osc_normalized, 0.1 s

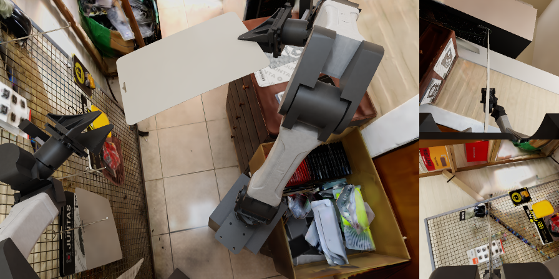R 255 -513 341, 93 21 -32, -33 5 -94, 2. L 383 -157 311, 3 -100 -5, 35 -3 94, 48. Camera 53 -116 889, 19 -26 -95, -79 -61 1

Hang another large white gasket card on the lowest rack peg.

[0.000, -0.007, -0.002, -0.019, 0.004, 0.002, 1.00, -0.002, -0.101, -0.006, 0.000, 0.000, 0.000, -0.34]
